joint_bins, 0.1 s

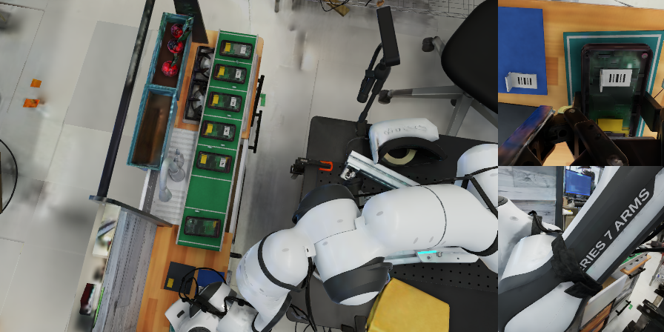R joints 19 71 15 -80 -45 154 57, 592 389 18, 17 2 -98, -13 99 0, 59. Camera 455 201 1291, 5 -24 -97, -98 -19 0

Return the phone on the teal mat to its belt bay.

127 125 129 125 128 127 128 54
